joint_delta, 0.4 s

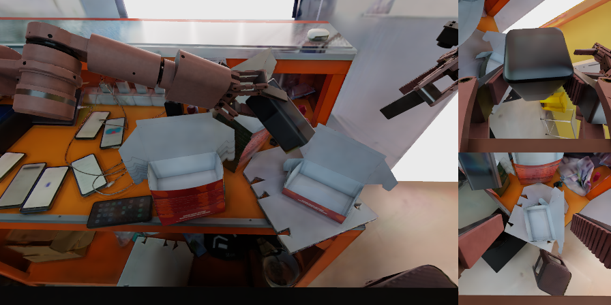R joints 10 40 63 -105 107 122 36, 374 -275 368, 34 33 -88, 70 -71 0, 80. L joints -14 67 -8 -107 -64 34 -111, 410 -76 339, 22 -88 -42, -32 -47 82, 56. Torso joints 81. Base. Head 0 46. Camera 58 0 576, 69 1 -72, 0 -100 0

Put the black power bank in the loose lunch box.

R500500500500500500500502 L509532508539504481506460 B500500500 E500499
